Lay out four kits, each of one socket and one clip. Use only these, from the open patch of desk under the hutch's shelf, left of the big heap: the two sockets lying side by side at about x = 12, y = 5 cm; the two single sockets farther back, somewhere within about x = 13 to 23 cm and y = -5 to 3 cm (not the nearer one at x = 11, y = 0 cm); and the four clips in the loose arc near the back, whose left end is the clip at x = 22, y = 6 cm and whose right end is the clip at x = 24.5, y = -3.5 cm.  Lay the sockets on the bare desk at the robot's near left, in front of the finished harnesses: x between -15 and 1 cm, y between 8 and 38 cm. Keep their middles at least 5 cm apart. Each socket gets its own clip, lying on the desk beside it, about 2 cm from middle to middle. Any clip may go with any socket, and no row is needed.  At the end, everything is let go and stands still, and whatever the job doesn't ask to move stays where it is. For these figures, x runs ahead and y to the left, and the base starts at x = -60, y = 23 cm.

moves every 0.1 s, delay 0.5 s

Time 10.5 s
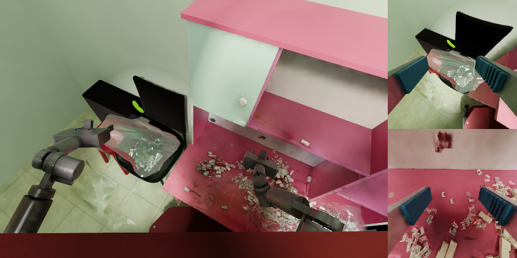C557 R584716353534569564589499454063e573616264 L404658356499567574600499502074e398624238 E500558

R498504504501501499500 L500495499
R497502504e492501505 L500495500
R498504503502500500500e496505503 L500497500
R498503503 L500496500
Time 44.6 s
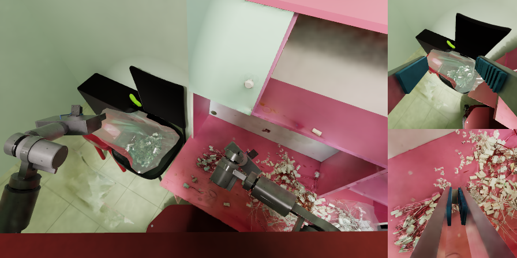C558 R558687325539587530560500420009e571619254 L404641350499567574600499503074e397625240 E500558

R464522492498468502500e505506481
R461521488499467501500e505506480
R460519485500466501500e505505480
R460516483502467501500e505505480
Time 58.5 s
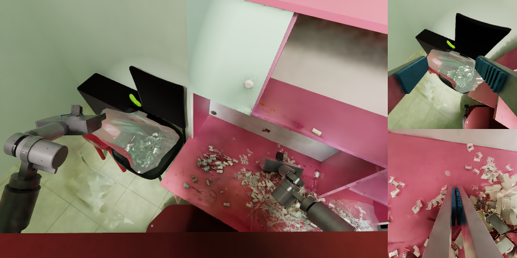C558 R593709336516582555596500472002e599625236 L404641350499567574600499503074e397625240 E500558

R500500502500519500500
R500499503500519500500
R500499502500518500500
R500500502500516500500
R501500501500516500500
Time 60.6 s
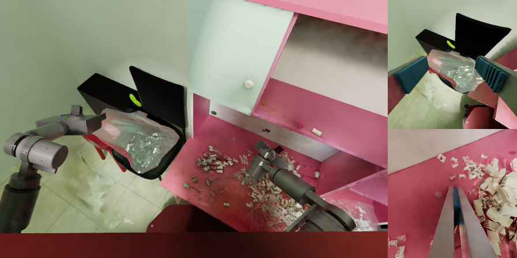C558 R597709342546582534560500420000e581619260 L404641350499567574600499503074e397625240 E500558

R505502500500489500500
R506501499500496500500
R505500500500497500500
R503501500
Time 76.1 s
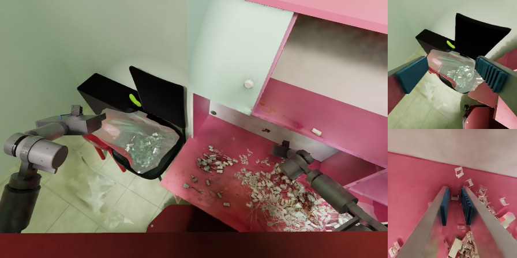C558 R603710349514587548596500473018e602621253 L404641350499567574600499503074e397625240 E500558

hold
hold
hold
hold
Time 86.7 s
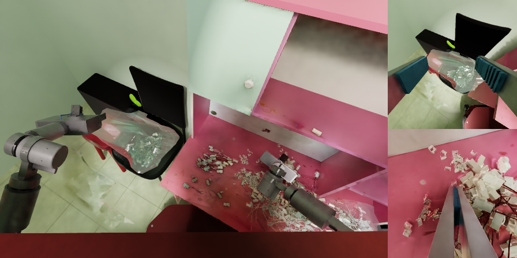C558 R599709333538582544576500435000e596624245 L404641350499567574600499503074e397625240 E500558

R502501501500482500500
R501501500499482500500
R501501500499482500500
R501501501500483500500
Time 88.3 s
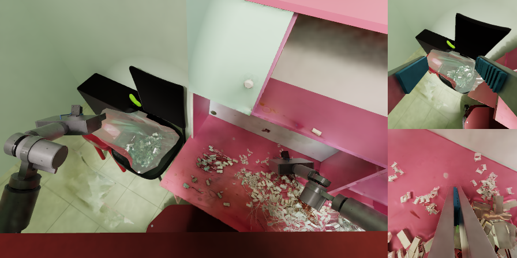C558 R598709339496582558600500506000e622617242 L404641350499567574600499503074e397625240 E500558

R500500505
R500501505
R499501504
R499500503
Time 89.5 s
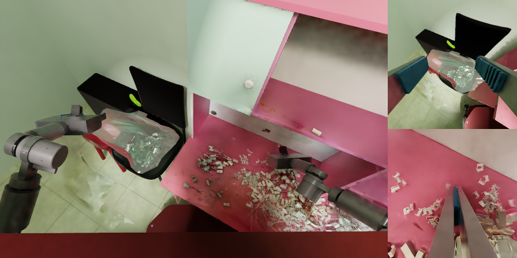C558 R596707343496582557600500506000e621616246 L404641350499567574600499503074e397625240 E500558

hold
hold
hold
R499501500500500500494
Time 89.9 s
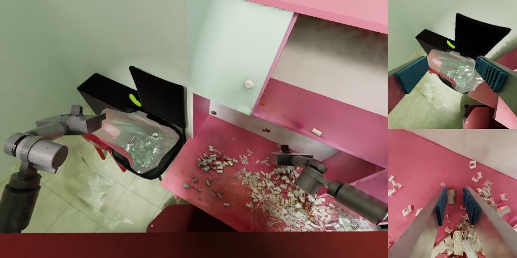C558 R599707343501586551600500497025e621615249 L404641350499567574600499503074e397625240 E500558

R498502501500500500494
R498503501
R498503500
R497503500
R497503500
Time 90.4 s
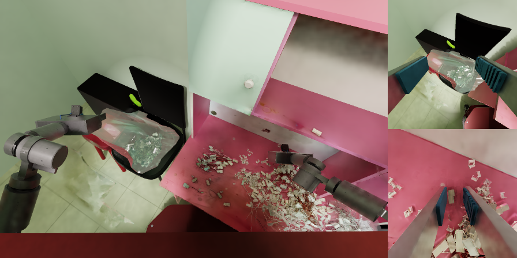C558 R598706343503587549600500495022e620615251 L404641350499567574600499503074e397625240 E500558

R499504500
R500504500
R499504500
R499504500
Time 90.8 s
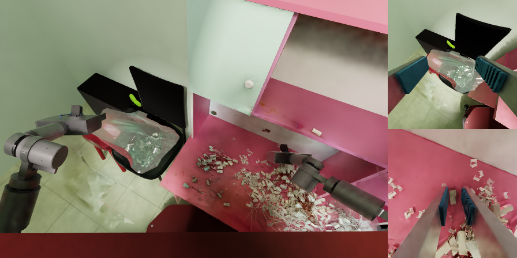C558 R598707343503587549600500494020e619616251 L404641350499567574600499503074e397625240 E500558

R500503500
R500502500
R500502500
R500503500
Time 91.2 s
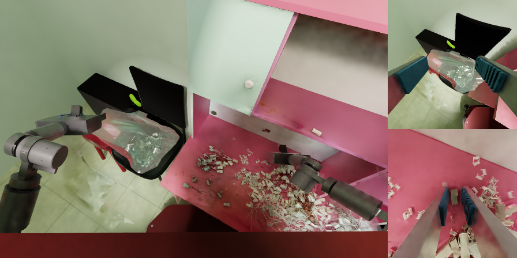C558 R597709343503587549600500494020e619616251 L404641350499567574600499503074e397625240 E500558

R500503500
R500502500
R500500500
hold
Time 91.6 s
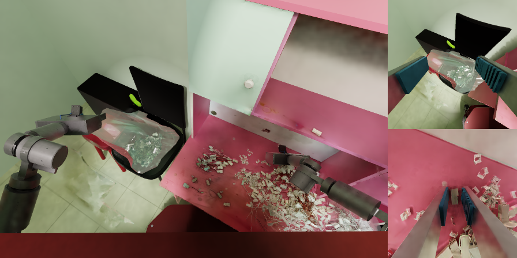C558 R597710343503587549600500494020e618616251 L404641350499567574600499503074e397625240 E500558

hold
hold
R500501500500500500487
R500500500500500500487
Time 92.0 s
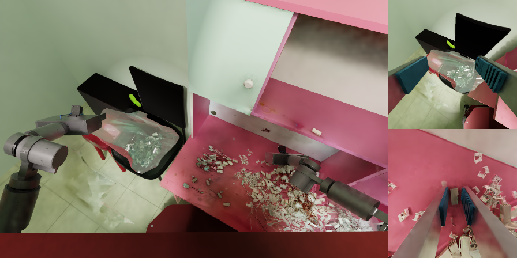C558 R597710343503587549600500494020e618616251 L404641350499567574600499503074e397625240 E500558

hold
hold
hold
R498491498
R496480497
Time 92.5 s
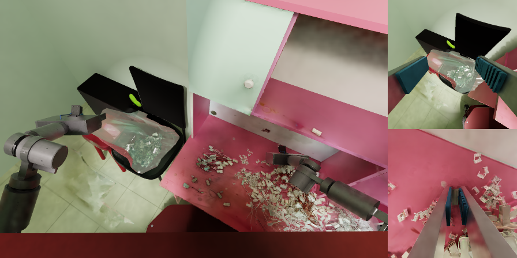C558 R597710343503587549600500494011e618616251 L404641350499567574600499503074e397625240 E500558

R484471490
R472465481
R481479487
R496496496
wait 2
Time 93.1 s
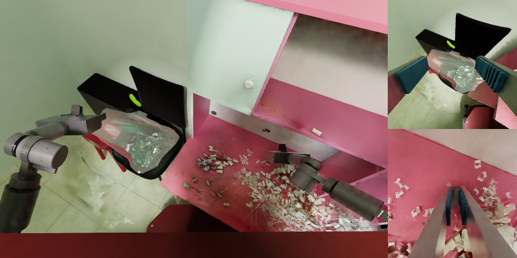C558 R594702342503587550600500494011e620616250 L404641350499567574600499503074e397625240 E500558

hold
R488504493500496500490e496503496
R459511476499487499490e485510486
R426515455498477499490e473517473
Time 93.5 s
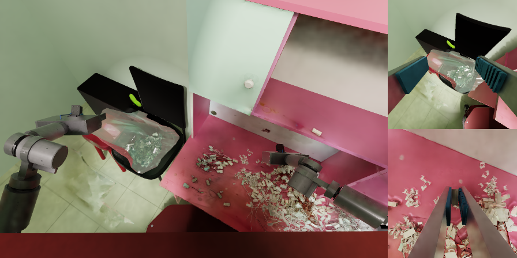C558 R588697338502587550600501495011e620617247 L404641350499567574600499503074e397625240 E500558

R406512440498472500490e465519463
R407505438500473501490e463515459
R423497448501478502490e468510462
R453495467501487502490e479505475
R482497487500496501490e492501490
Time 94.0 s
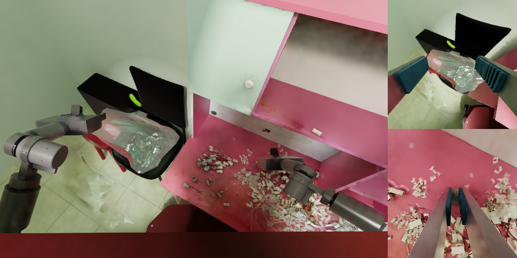C558 R573701328494587548599499513010e615620240 L404641350499567574600499503074e397625240 E500558

R497500497
hold
hold
hold
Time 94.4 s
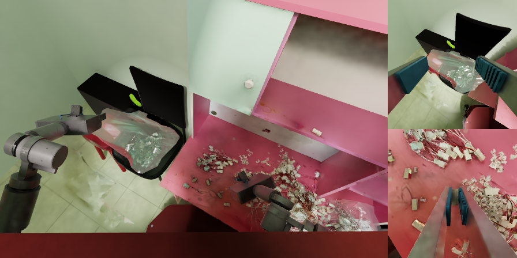C558 R544701308479587544590500543010e604624228 L404641350499567574600499503074e397625240 E500558

R500506500
R500512500
R500514501
R499514501
R500514500501499500490
R499511500
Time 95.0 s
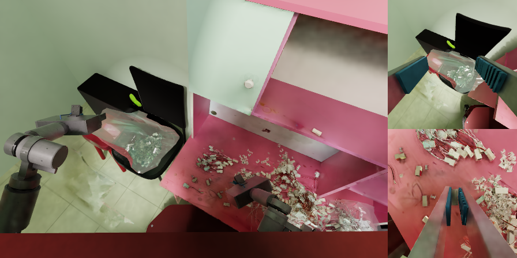C558 R542702306478587544590500544010e602624226 L404641350499567574600499503074e397625240 E500558

R500507500
R500504500
R500502500500500500514
R500501500500500500508
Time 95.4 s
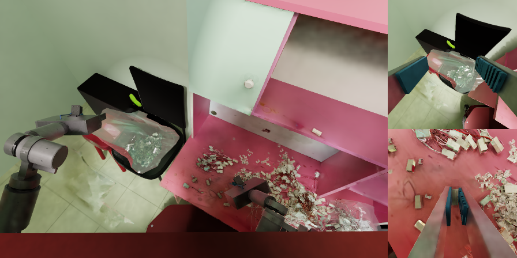C558 R542708306478587544589500545010e601625226 L404641350499567574600499503074e397625240 E500558

hold
hold
hold
hold
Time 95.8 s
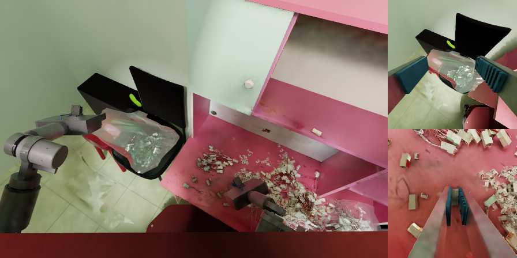C558 R542710306478587544589500545014e601625226 L404641350499567574600499503074e397625240 E500558

hold
R500490500
R500480500
R502467490500500500540
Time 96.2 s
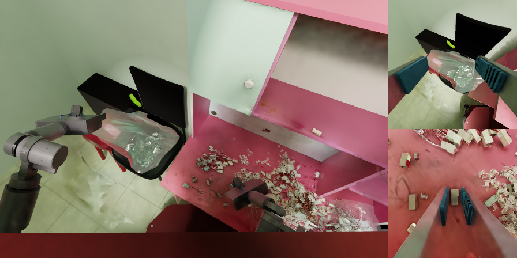C558 R542710306478587544589500545019e601625226 L404641350499567574600499503074e397625240 E500558

R506458479500500500540
R508460469500500500533
R508463464499500500515
R505480478e510495487
R502496494
hold
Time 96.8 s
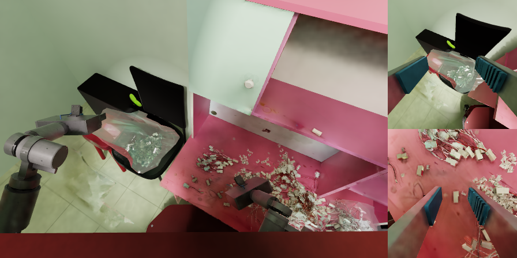C558 R541696302477586545589500545058e604624222 L404641350499567574600499503074e397625240 E500558

hold
hold
hold
hold
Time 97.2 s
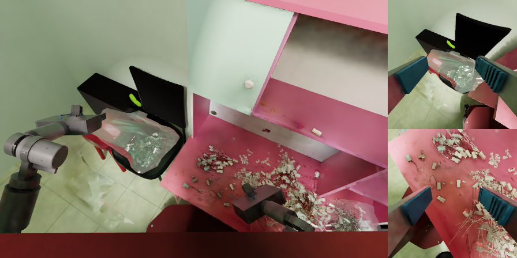C558 R544687293477587544589501545073e608622215 L404641350499567574600499503074e397625240 E500558

hold
hold
hold
hold
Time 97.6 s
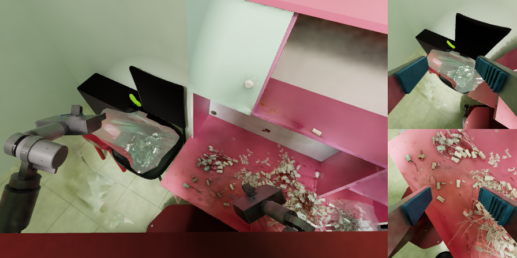C558 R544687293477587544589501545073e609622216 L404641350499567574600499503074e397625240 E500558

hold
hold
hold
hold
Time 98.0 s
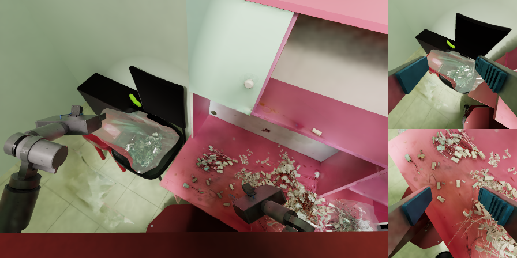C558 R544687293477587544589501545073e609622216 L404641350499567574600499503074e397625240 E500558

hold
hold
hold
hold
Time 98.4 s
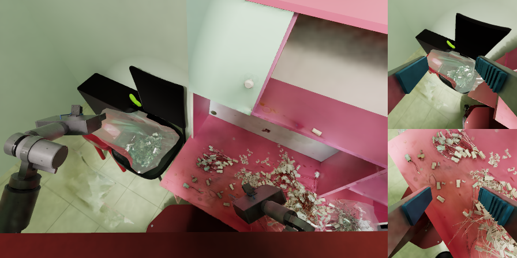C558 R544687293477587544589501545073e609622216 L404641350499567574600499503074e397625240 E500558

done
